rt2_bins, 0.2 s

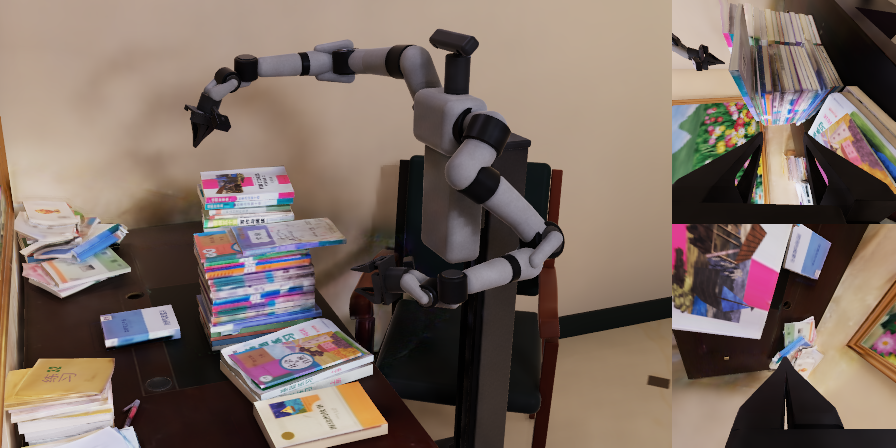R 548 -400 432, 37 -5 -93, 90 27 34, 0. L 280 108 204, 57 -79 -22, -13 17 -98, 49. Camera 922 1696 967, -33 -88 -34, -94 35 0

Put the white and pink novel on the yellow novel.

0 128 128 128 128 128 128 255 122 99 148 113 116 121 114
